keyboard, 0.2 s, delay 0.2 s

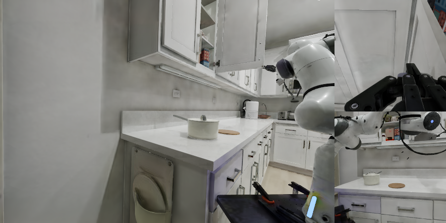R 773 -355 1123, -67 -36 65, -69 -1 -72, 0. Camera 192, 0 4 100, 100 -4 0

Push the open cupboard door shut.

> a18 s18 q1
